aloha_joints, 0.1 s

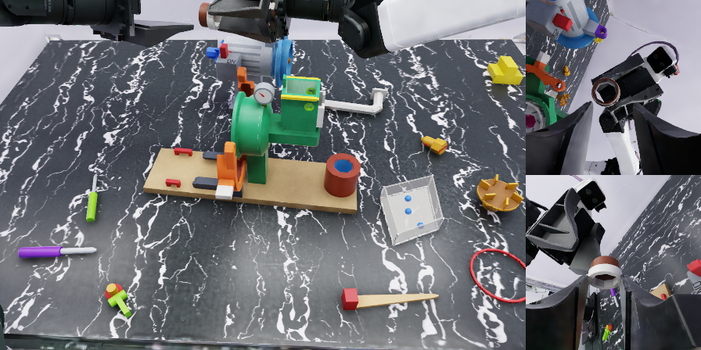R joints 27 122 85 38 -51 57, 424 83 230, 20 98 0, 56 -11 -82, 35. L joints -5 88 62 -1 34 -88, 411 141 243, 68 -63 -36, 42 -7 91, 44. Camera -104 -8 483, 67 5 -74, 6 -100 -2
[-0.095, 1.538, 1.081, -0.016, 0.596, -1.535, 0.49, 0.474, 2.134, 1.488, 0.669, -0.883, 0.999, 0.39]

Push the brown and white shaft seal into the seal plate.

[-0.073, 1.476, 1.052, -0.081, 0.617, -1.502, 0.49, 0.473, 2.134, 1.495, 0.671, -0.896, 1.001, 0.00]
